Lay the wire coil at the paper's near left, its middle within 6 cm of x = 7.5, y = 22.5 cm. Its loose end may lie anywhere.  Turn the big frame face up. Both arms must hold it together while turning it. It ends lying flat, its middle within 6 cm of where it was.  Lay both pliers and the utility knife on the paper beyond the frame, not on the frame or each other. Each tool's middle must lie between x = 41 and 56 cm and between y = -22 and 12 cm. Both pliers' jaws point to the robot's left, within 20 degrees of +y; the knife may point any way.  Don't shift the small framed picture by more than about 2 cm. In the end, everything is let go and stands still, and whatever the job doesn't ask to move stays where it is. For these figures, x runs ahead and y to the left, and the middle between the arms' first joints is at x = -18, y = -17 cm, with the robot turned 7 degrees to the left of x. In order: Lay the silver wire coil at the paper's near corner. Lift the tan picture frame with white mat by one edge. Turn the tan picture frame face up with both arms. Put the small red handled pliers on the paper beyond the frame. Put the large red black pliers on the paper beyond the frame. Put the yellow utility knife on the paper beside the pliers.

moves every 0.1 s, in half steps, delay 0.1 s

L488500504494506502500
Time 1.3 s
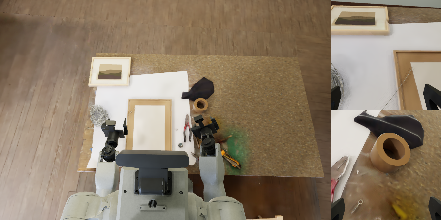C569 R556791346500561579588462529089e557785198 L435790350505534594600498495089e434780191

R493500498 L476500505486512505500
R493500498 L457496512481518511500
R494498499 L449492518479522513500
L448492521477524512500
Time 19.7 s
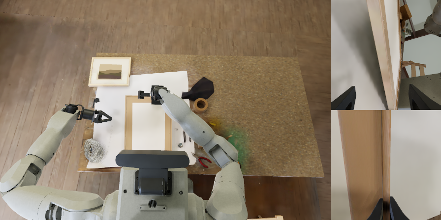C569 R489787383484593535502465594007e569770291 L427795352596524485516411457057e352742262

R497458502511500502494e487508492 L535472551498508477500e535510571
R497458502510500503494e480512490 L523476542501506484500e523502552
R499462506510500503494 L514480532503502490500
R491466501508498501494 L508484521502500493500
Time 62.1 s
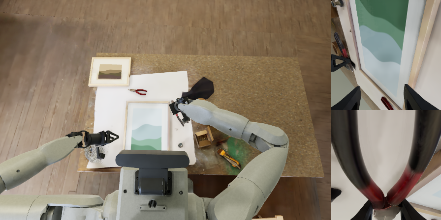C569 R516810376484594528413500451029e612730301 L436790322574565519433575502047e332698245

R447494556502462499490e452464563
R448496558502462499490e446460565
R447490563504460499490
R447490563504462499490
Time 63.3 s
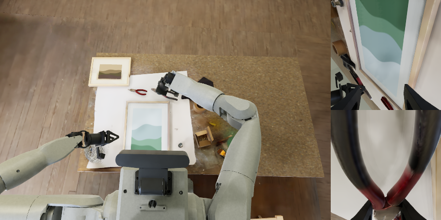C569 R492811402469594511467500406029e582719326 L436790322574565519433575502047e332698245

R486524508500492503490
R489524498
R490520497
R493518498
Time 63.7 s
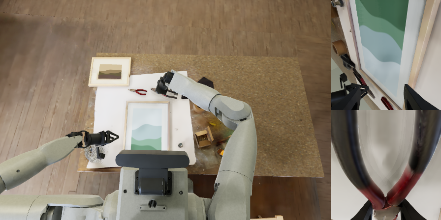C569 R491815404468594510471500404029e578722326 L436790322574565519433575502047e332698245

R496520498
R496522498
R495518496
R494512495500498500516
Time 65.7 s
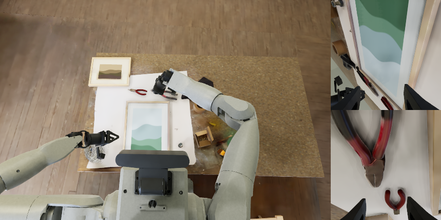C569 R489806402466594510463496407043e582720325 L436790322574565519433575502047e332698245

R550442463483538507506
R548450457483536507506
R548456450481536509506
R550450453483536507500
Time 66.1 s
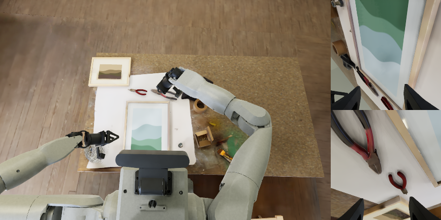C569 R496793396463592509441484421048e595719319 L436790322574565519433575502047e332698245

R555438460486538508505e575450467
R558432458487540509500e580462457
R565452453486538508505
R565470450486536508500
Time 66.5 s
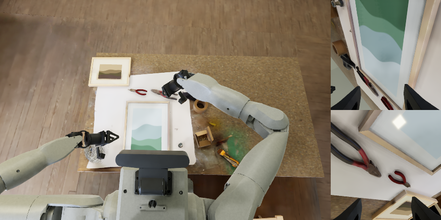C569 R505782387460591509424473441053e608712313 L436790322574565519433575502047e332698245

R544490463491522504500
R543498461491522504500
R547496453488530507500
R533496456490520507500
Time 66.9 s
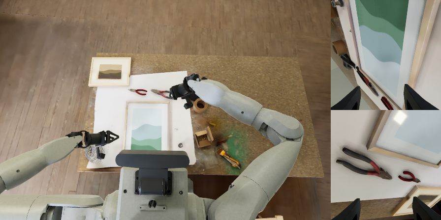C569 R514779379459590511415466459055e619711305 L436790322574565519433575502047e332698245

R547502463491522504506
R556504461489532505506
R538500460490522507500
R548504460491524504500
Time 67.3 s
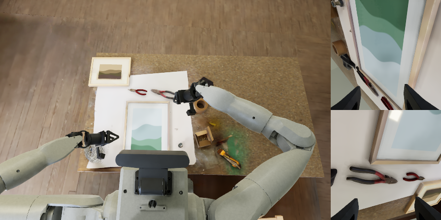C569 R521778371456589511412459477059e627710296 L436790322574565519433575502047e332698245

R554504455488532504500
R537502458489522505500e533512446
R547506459491522504506e534514438
R552510452488530507506
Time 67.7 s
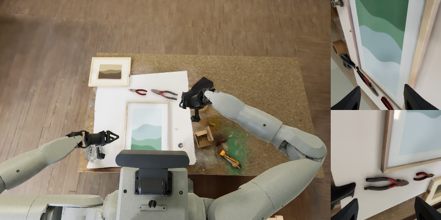C569 R529778365455588514411455495061e634709286 L436790322574565519433575502047e332698245

R536510451488522507500
R548506460490524503500
R555504457488532504500
R535500460490522507500
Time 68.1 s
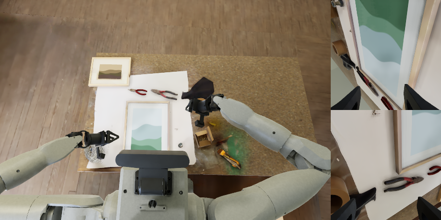C569 R537779357454588515413452514064e640709275 L436790322574565519433575502047e332698245

R547504459489524505500
R554504455489532505500
R538502460491522504500
R545504457490522503500
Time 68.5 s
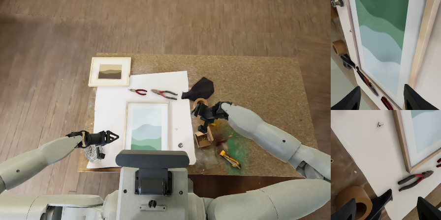C569 R545779349453586517420450532064e645706264 L436790322574565519433575502047e332698245

R553502457488530507500
R538500460489524505500
R549504459490526503500
R556504454489532505500
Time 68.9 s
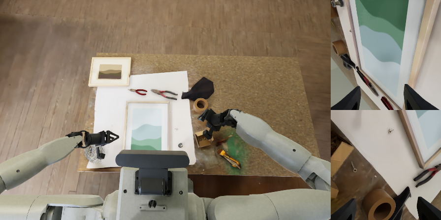C569 R553779341453586519429450549064e649702252 L436790322574565519433575502047e332698245

R535502460492522506500
R547506456490524503500
R553502454486530505500
R537498463489522505500
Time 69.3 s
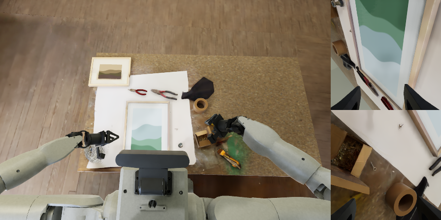C569 R560779334453586521441451564064e651698242 L436790322574565519433575502047e332698245

R548504460491524504500
R553502454489532505500
R539502459491524504500
R547506456490524503500
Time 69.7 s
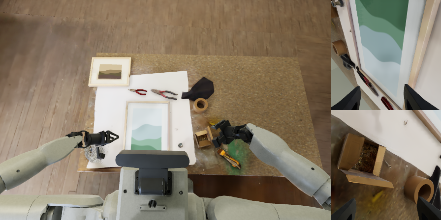C569 R568779326453585523455454577064e652692230 L436790322574565519433575502047e332698245

R550506456488532507500
R538506464491524504500
R545510457490524503500e495456456
R549512455489530505500e494450455
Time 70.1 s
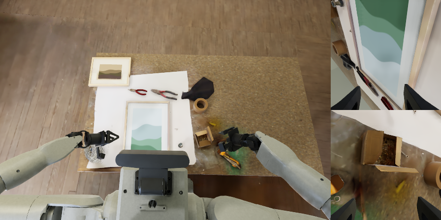C569 R577780318454585525470459586064e651687220 L436790322574565519433575502047e332698245

R540514453488528507500e494454462
R553524437484532505500e492450451
R562528435484534505500
R542516459490524503500
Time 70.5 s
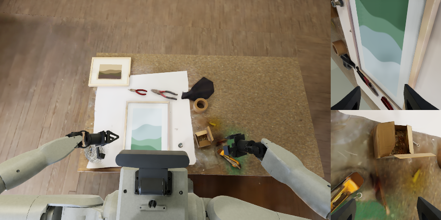C569 R583783310455585527489464593064e650680214 L436790322574565519433575502047e332698245

R540516463491524504500
R545520460489530505500
R537520463490522503500
R543522461490524503500e493462490
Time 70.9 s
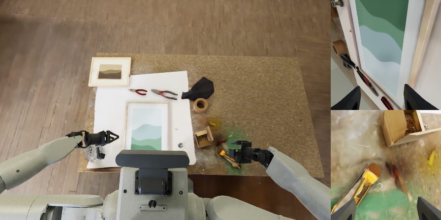C569 R591787303456585529507471596064e649675208 L436790322574565519433575502047e332698245

R544520465491528504500e494460495
R541524458489526505500e495464496
R539528452485524503500
R532518466490522503500
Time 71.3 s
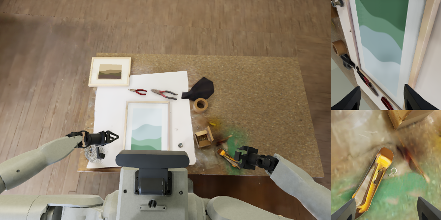C569 R598791296458586530523478595064e648669206 L436790322574565519433575502047e332698245

R525512479492520503500
R521508482494516502500
R516506488497510502500e499480508
R515506489497508502500e499480513
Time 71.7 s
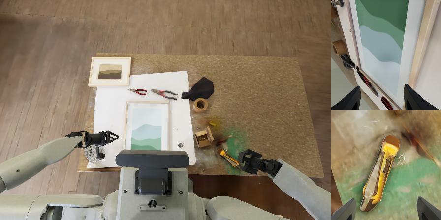C569 R601793293460586531535483592064e647667205 L436790322574565519433575502047e332698245

R514510485496510501500
R514510482496512501500
R514506485494512502500
R515504489496510501500
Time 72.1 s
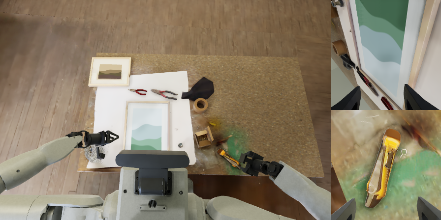C569 R603794291460586532541486590064e647665206 L436790322574565519433575502047e332698245

R513504491497508500500
R507502492e500488510
R505500496e500488510
R504502495
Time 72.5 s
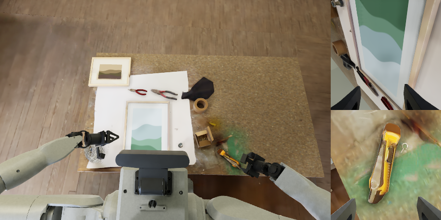C569 R605795289461587532545488588064e647664206 L436790322574565519433575502047e332698245

R502502496
hold
hold
hold
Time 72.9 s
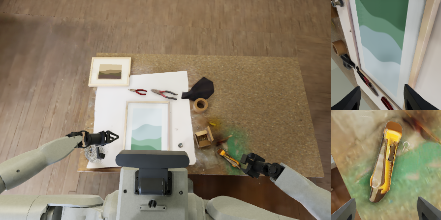C569 R605795289462587531545488588064e647664207 L436790322574565519433575502047e332698245

hold
R492520506497510502500
R481542514494518505500
R469560518489522505500
R452568523489524508500
R458554521493520508500
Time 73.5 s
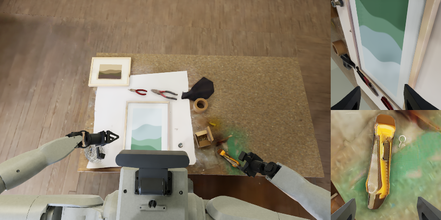C569 R604803291465588533558493581064e649670211 L436790322574565519433575502047e332698245

R463554517495514506500
R473560517495514504500e511554549
R479558513497508502500e507548544
R480558503e506546538
